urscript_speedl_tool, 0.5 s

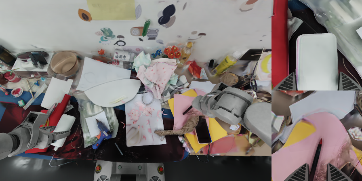R 327 649 189, 20 94 27, 80 0 -59, 29. L -361 668 65, 8 97 24, 96 -1 -28, 69. Camera 743, 1 92 39, 100 -1 0

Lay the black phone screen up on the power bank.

speedl(in_tool([0.000, 0.000, 0.000, 0.00, 0.00, 0.00]), a=5) # right
rq_move(181) # right
speedl(in_tool([0.000, 0.004, -0.001, 0.00, 0.00, 0.00]), a=5) # left
rq_move(138) # left
